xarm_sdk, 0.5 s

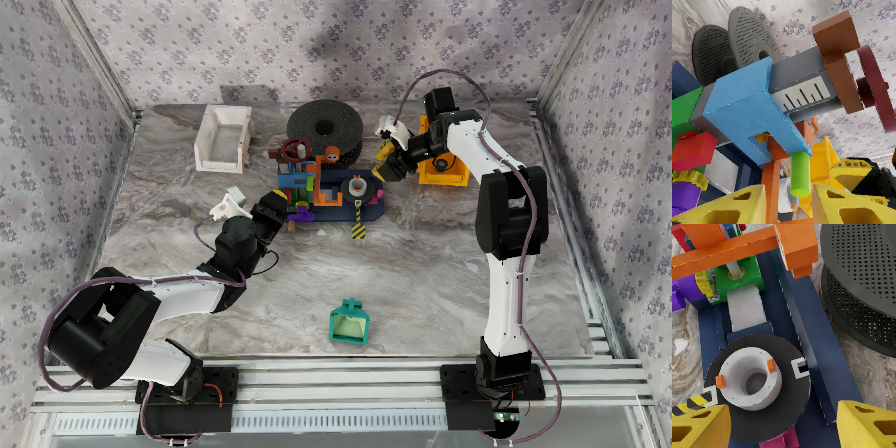R 464 -98 125, 11 78 -61, 96 -25 -14, 44. L 350 127 157, 93 -30 -19, 4 -45 89, 17. Camera -161 -6 947, 49 1 -87, -1 -100 -1
right.set_servo_cartesian([464.4, -98.1, 124.6, -166.8, -50.9, 65.4])
right.set_gripper_position(403)
left.set_servo_cartesian([349.9, 126.7, 157.5, 102.0, -24.3, 67.1])
left.set_gripper_position(153)

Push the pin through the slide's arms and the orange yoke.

right.set_servo_cartesian([446.4, -179.4, 111.0, -167.5, -40.3, 43.4])
right.set_gripper_position(401)
left.set_servo_cartesian([366.0, 163.6, 102.8, 115.1, -14.5, 42.5])
left.set_gripper_position(0)
